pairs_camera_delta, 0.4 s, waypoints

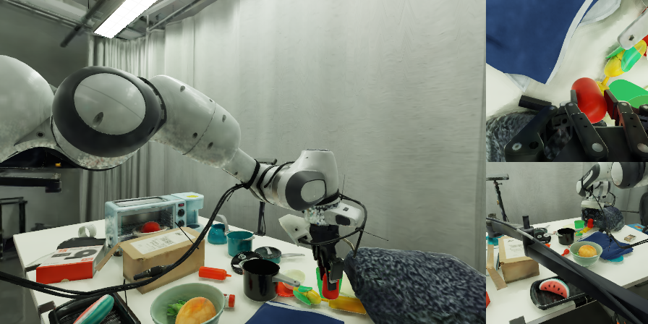R 221 310 624, 12 99 12, -12 -11 99, 40. Camera 429, 1 -100 -3

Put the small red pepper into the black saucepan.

position x=-77 y=-48 z=+49 rotation rx=-3.5 ry=-27.2 rz=+1.2 grip=-40
